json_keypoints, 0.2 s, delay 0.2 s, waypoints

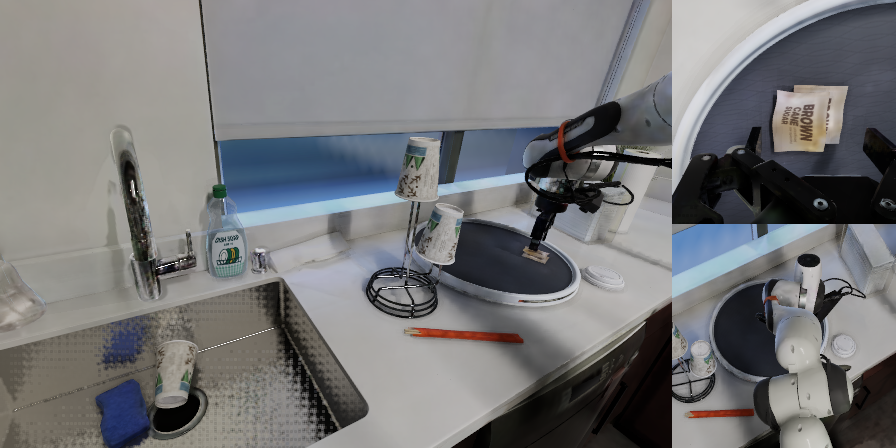R 670 -302 53, 0 0 -100, -44 90 0, 84. Camera 131 559 469, 83 -36 -42, -37 -93 5
{"arm": {"points": [669.7, -302.3, 173.5, 692.7, -349.2, 53.5, 647.1, -255.4, 53.5]}}

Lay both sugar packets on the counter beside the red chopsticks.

{"arm": {"points": [667.5, -303.1, 141.0, 687.9, -350.9, 21.1, 645.5, -256.4, 21.0]}}
